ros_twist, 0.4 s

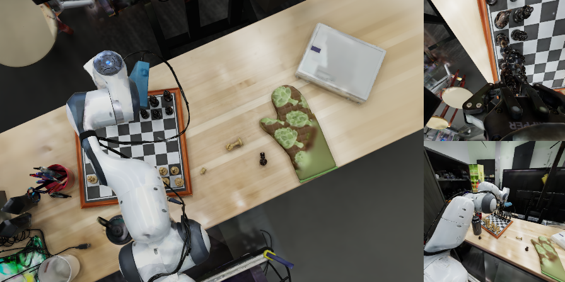R 759 -26 112, 5 16 -99, -88 47 3, 28. Camera 337 -167 1413, 13 -6 -99, -43 -90 0

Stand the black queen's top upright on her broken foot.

twist: {linear: {x: -0.001, y: 0.001, z: 0.001}, angular: {x: 0.00, y: 0.00, z: 0.00}}
gripper: {position: 0.000}
